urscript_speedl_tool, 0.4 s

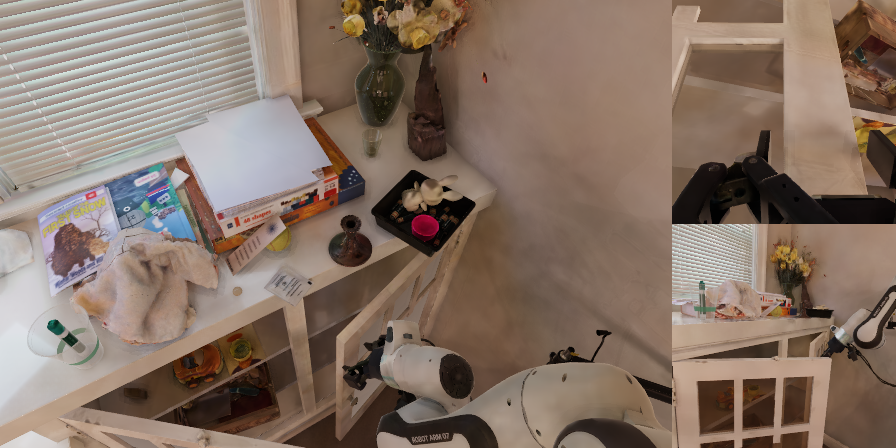R 57 987 382, -43 81 40, -68 0 -73, 72. Camera 1153, 1 78 62, 100 -1 0

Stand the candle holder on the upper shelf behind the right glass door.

speedl(in_tool([-0.001, 0.002, 0.000, 0.01, 0.01, -0.01]), a=5)
rq_move(0)
